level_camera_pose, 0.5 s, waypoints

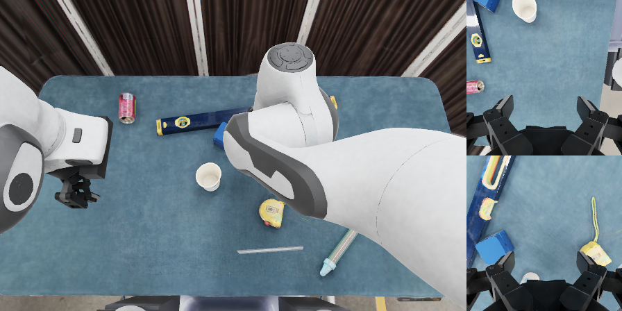R 84 682 291, -1 100 -1, 59 -1 -80, 85. L -263 538 166, 1 100 2, 0 2 -100, 85. Camera 846, 0 93 36, 100 0 0
R521671323499600499559499420085 L434634292501600502500502400085

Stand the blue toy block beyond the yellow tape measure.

R496696344500600500587500450085
